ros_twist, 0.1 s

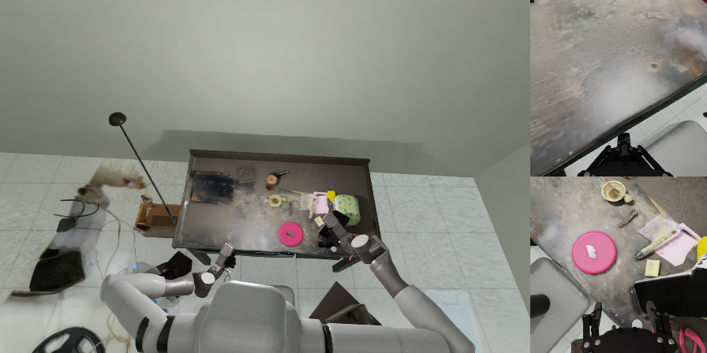R 374 -307 133, 37 34 -87, 67 -74 0, 69. L 311 118 -60, 60 -36 -71, -50 -86 1, 0. Camera 56 -24 1249, 48 0 -88, 5 -100 2

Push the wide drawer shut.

right_twist: {linear: {x: 0.000, y: 0.000, z: 0.000}, angular: {x: 0.00, y: 0.00, z: 0.00}}
right_gripper: {position: 0.070}
left_twist: {linear: {x: -0.059, y: 0.010, z: 0.033}, angular: {x: 0.00, y: 0.00, z: 0.00}}
left_gripper: {position: 0.000}
